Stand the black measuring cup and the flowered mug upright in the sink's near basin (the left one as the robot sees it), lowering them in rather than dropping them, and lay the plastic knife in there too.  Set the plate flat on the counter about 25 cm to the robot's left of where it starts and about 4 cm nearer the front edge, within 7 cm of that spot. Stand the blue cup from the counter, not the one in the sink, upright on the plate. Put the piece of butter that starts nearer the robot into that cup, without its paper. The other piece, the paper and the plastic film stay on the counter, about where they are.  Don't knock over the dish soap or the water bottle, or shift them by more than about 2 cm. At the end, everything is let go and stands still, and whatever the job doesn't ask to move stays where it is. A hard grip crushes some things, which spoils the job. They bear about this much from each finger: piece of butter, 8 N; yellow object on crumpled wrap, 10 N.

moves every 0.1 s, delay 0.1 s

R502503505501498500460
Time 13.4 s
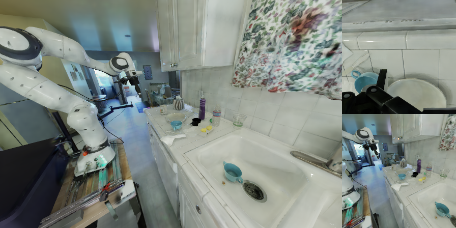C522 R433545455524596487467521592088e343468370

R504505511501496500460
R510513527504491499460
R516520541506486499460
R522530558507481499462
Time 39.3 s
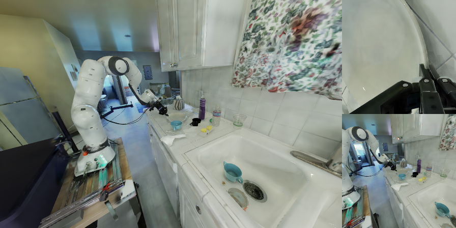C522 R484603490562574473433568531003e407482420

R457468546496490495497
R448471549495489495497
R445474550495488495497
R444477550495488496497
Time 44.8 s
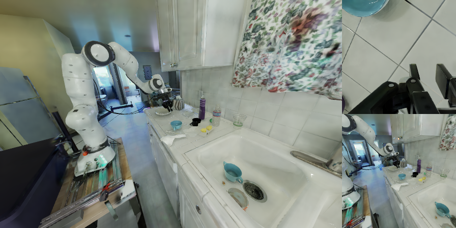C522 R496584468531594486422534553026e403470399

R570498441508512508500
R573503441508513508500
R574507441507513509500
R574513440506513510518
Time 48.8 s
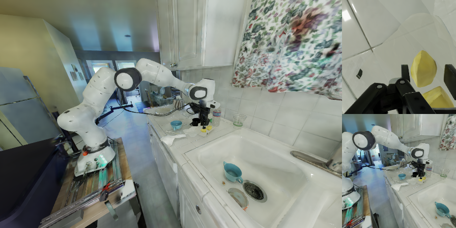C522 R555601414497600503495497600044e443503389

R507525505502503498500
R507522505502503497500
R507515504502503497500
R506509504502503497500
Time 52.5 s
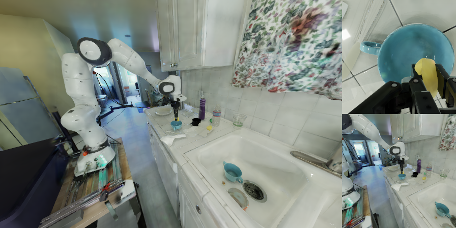C522 R504590436499600501501499600021e408471391

R497495498
R498497498
hold
hold
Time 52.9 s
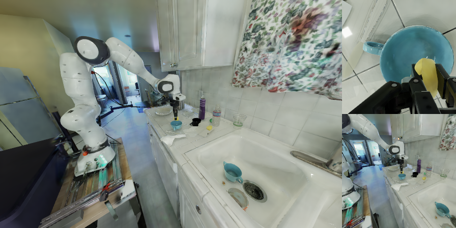C522 R504589436500600500500500600021e406470391

hold
hold
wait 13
R502508500
R504514500
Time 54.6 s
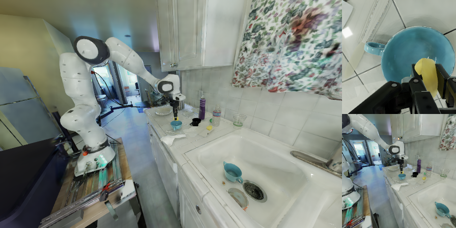C522 R503589435500600500500500600021e407470391

R505525499
R508533499
R508536499
R507537499
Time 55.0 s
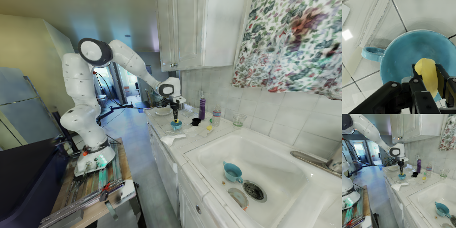C522 R503596435498600500500500600021e410472392

R506532499
R505527499
R504517498500500498517
R504508498500500498517
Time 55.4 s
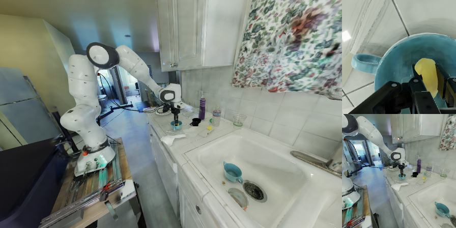C522 R504606436498600500500500600024e415475393

R504502498500501498514
R504499498
R504499498
R504499498
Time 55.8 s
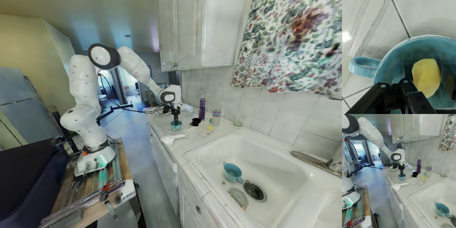C522 R504607436498600500500500600039e416476393

R503499497
R502500498
hold
hold
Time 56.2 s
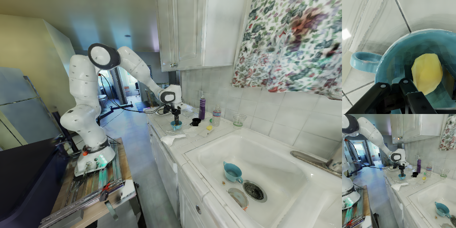C522 R505607435499600500500500600039e416476393

R498500500
R498494500499497499500
R498487500497495499500
R498470501494488499500
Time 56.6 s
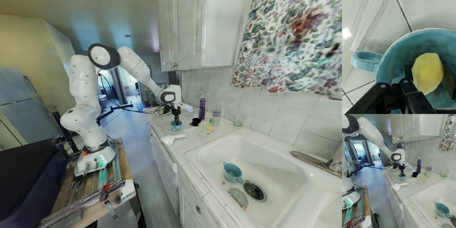C522 R506606435500600499499501600039e415475393

R497454502491483499500
R490453515489479499486
R485459528487477499486
R482479533489479500490
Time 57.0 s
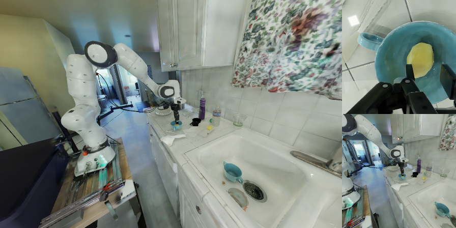C522 R505596439505599490482511598025e411473394

R482497533490482501500
R489514518493489502500
R496524505495494503500
R501527497497498503500
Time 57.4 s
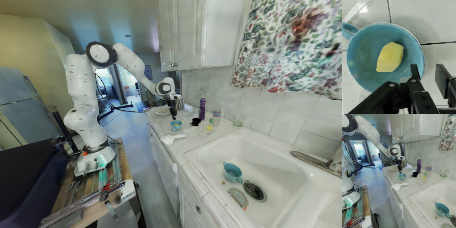C522 R500596447508598483467518593025e410473397

R504526495498499503500
R506517497
R506509499
R507503501501500500475
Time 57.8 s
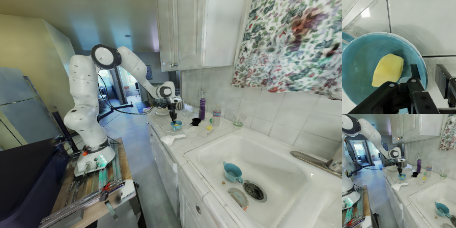C522 R500603445506598481466520592025e413475399

R507500502501500500475
R505500502500500500478
R503501502500500500489
R501502501
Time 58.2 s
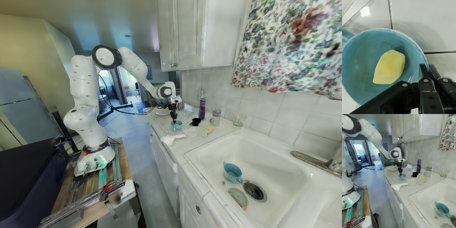C522 R501602445507598482467519592004e413475399

hold
R498501500
R498501500
R498501500
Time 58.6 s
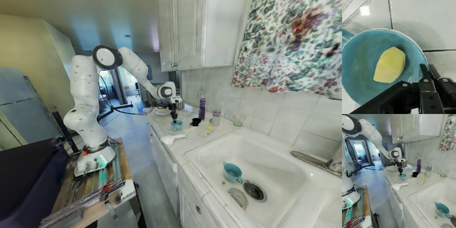C522 R502602446507598482467519592004e414476399

R498501500
R498501500
R498494501
R497487502
R494469509
R491452515
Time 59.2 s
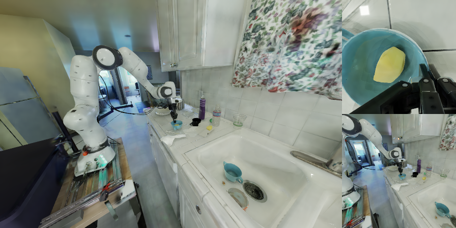C522 R501602447507598482466519592004e413475399

R482449534
R473452551
R463467570
R458480582
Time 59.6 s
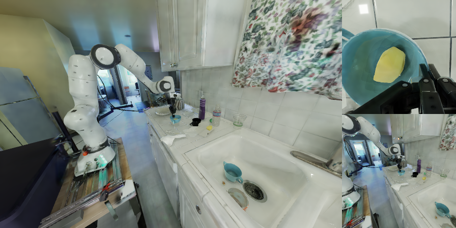C522 R497590460508598482466520592004e410475401

R457489588
R460495590
R464498591
R468498591
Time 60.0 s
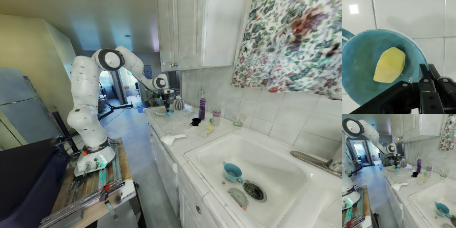C522 R482588487507598483466518592004e410478410

R470498591
R471497592
R471497592
R471497592
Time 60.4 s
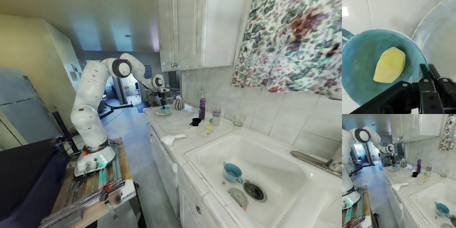C522 R471588514507598483466518592004e412488423

R477503579
R482510566
R492516543
R499518526
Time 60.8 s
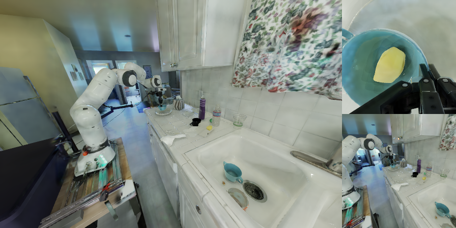C522 R463592534506598483466518592004e413502436

R502510513
R502500507
R500492505
R499488504
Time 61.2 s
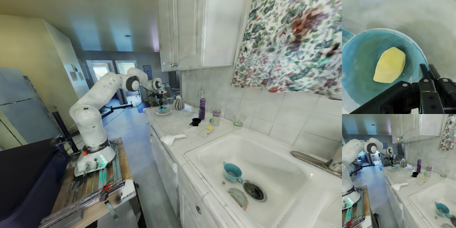C522 R465597536505598483467518593004e414508440

R497488503
R497489503
R497492503
R498495501
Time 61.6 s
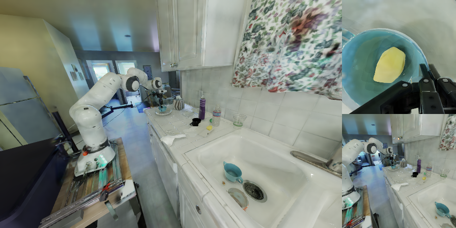C522 R464595537506598482467519593004e413508440

R499498500
hold
R501500498
hold
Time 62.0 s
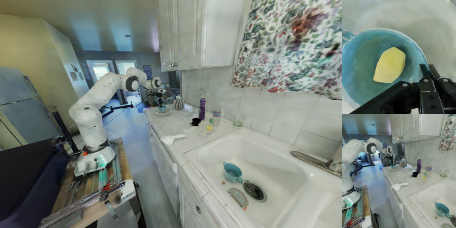C522 R464594538507598482467520592004e412509441

hold
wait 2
R501503504
R504507508
R504513507
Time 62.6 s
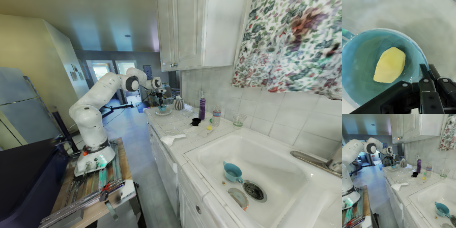C522 R464594537507598481467520592004e412509441

R504519507
R504522504
R504521503
R504515505
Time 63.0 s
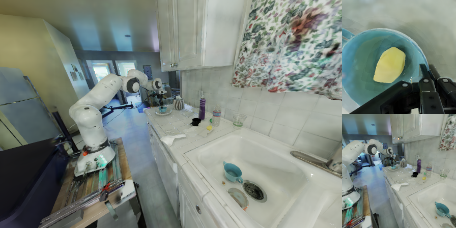C522 R465599537506598480468521592004e413512442

R504509506
R504505507503498499522
R504503508503498499522
R504503507503498499520
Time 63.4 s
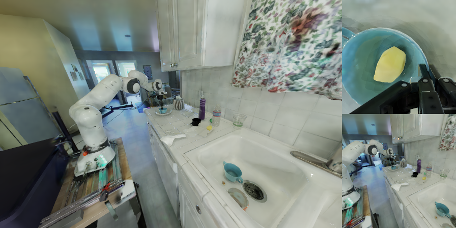C522 R465601537505598480467521592016e413513442

R503503507502498499510
R503503505
R502504503
R502503502
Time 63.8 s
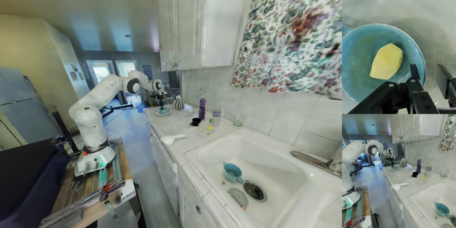C522 R465601538506598482466519592026e413513442

R501502501
hold
hold
hold
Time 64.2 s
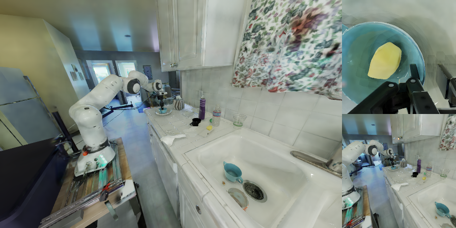C522 R466602539507598482466519592026e414513443

R500493502
R499487503
R498470502500501501500
R497455500
R498453484499505501500
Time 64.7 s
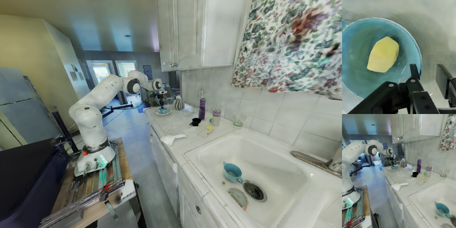C522 R466598541508598483466518592026e413513442

R498456468500507502500
R500472440501512503500
R502486415501517503500
R503497396502520503500
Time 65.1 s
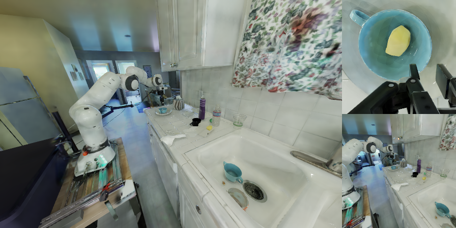C522 R471586534507599485473516595026e413503436

R499503384503521503500
R493508376502521503500
R487512372501521502500
R485513373502522502500
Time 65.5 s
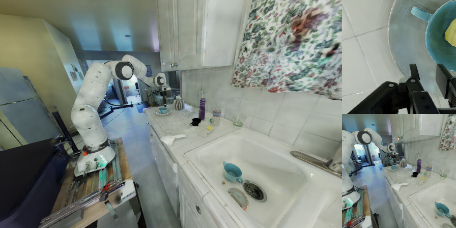C522 R479587506503599489491512599026e412485419

R486509379503522501500
R488506382504522500500
R489504386505522500500
R490504389505522500500
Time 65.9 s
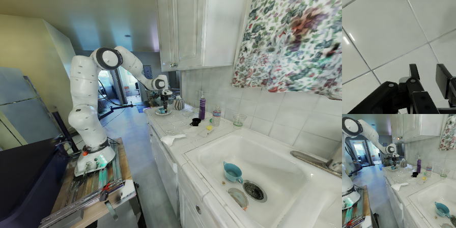C522 R482590475501600491511509599026e405473403

R490504391505521500500
R491505393505521500500
R492505395506520501500
R491505406505518501500
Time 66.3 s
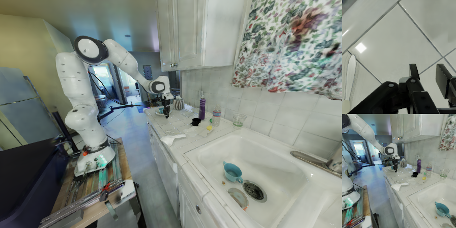C522 R486592444500600495531505595026e398467392

R490505417505516500500
R487504441504512500500
R485503459504509500500
R483502478503506501500
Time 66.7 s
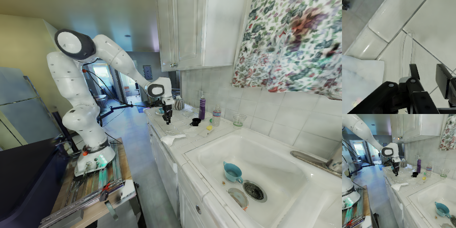C522 R488593423500600498543502590026e394465386

R482501489502504501500
R483501495502503501500
R483501496
R484502496
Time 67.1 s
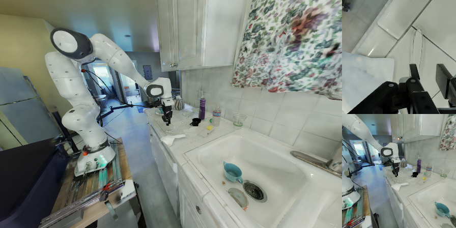C522 R488593421500600499544501590026e393465385

R484502496
R486501496
R490500496
R494499498
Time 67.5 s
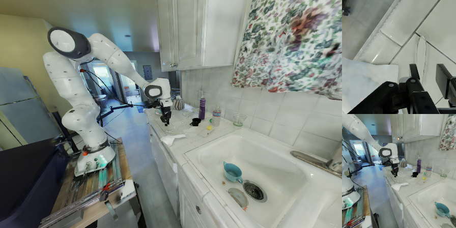C522 R485593420500600500546500589026e391464385

hold
hold
R502501501
R502502501
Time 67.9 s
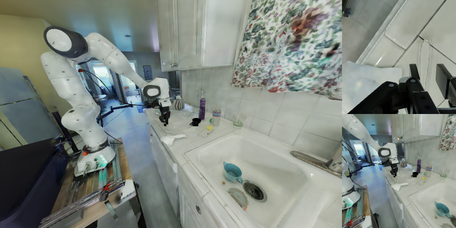C522 R483593420500600500546500589026e389464384

R502502501
R502502501
R502502501
R502502501
R502502501
R502502501
R502502501
R502501501
R502500501
R502499500
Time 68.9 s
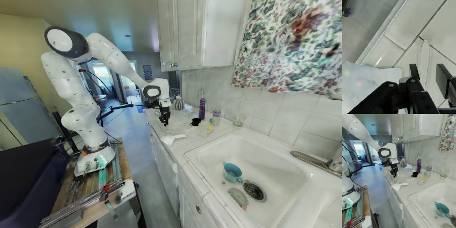C522 R484593420500600500546500589026e390464384

R502499500
hold
hold
hold
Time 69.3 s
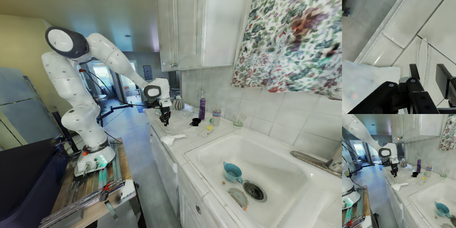C522 R484593420500600500546500589026e391464385

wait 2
R500505502
R501511504
R502521507
R503529509
R503534508
R502535506
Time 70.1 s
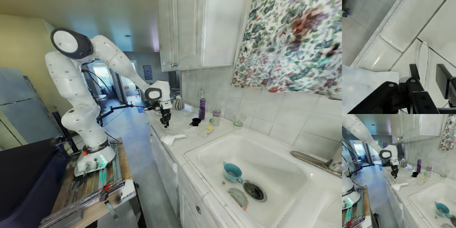C522 R484600421499600500546500589026e395465386

R501529505
R501522504
R500516503
R500512503
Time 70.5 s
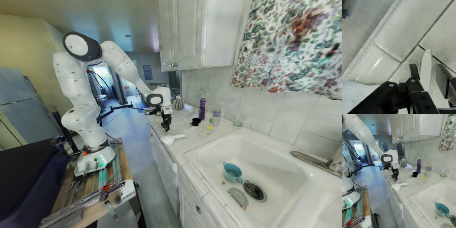C522 R485608422498600500546501589026e401467388

R500510503
R500510503
R500507503
R500505503
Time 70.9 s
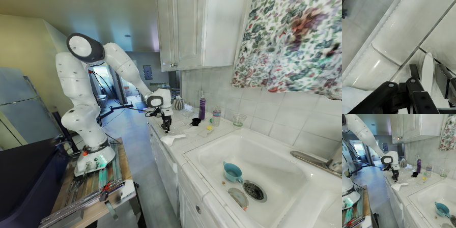C522 R485610422499600500546500589026e403468389

R499505503
R499505502
R499505502500502499474
R499505502500502499474
R498505502499502499477
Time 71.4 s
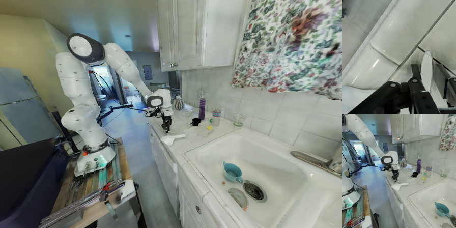C522 R485610422499600501546500589013e403468389

R497503501499501500487
R496503501499501500487
R496503501499501500487
R496503501
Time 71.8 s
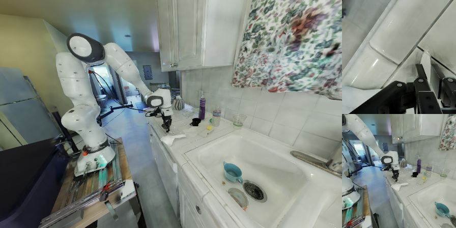C522 R485610422499600501547500589013e403468389

R496503501
R496503501
R496503501
R496503501
R496503501
R496502501
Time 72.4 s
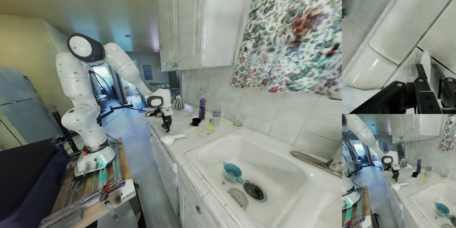C522 R485610422500600500547500588013e403468389

R496502501
R496502501
R496502501
R496502501
R496502501
R496496501
R497490501500498500490
R497472502500495500490
R498454502500491500490
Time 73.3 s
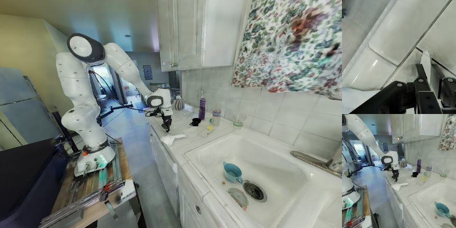C522 R485610423500600500547500588013e401468389

R505437495500485501490
R511427489499481501490
R528437472499475502490
R542452456498470503490
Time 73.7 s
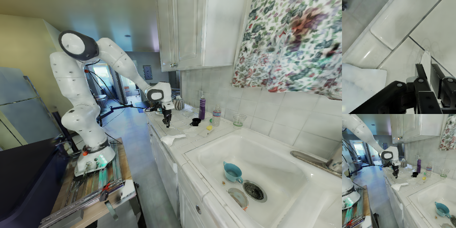C522 R489595423500600500532500595013e398466387

R558470440497465504490
R568482432496462505490
R574490430496459506490
R577494431496458507490
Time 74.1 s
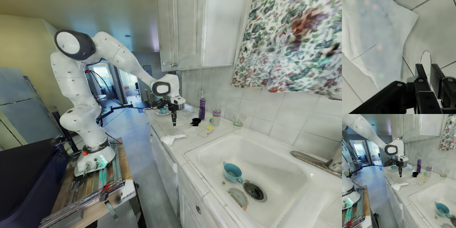C522 R505589405499600497497503600013e403468384

R578495430496458507490
R577495429496458507490
R576495427496458507490
R574495425496458507490
